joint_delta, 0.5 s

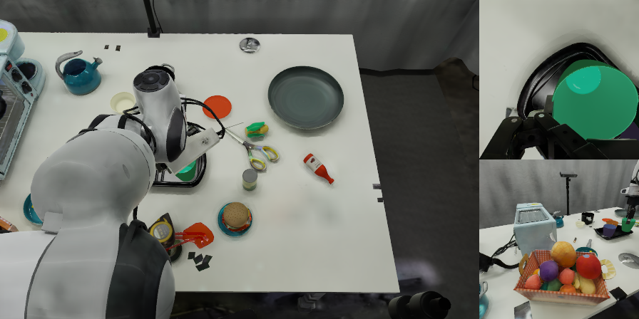R joints -24 33 4 -106 -5 140 -40, 595 -228 98, -3 -1 -100, -39 92 0, 77. Camera 135 -248 974, 43 -14 -89, -31 -95 0

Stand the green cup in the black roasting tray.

R492535508521506525481460
